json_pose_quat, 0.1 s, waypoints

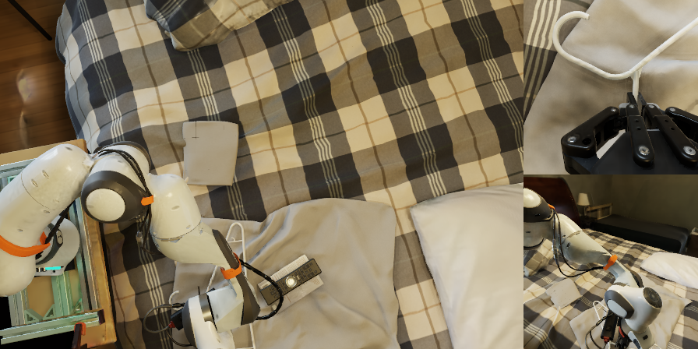R 389 -282 58, -10 23 -97, 94 35 -1, 7. Camera 565 -127 1487, 3 15 -99, 98 -20 0
{"arm": {"position": [0.389, -0.282, 0.058], "rotation": [0.108, -0.565, -0.815, -0.067], "gripper": 0.007}}

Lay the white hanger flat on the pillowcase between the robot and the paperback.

{"arm": {"position": [0.393, -0.283, 0.038], "rotation": [0.102, -0.565, -0.816, -0.068], "gripper": 0.000}}
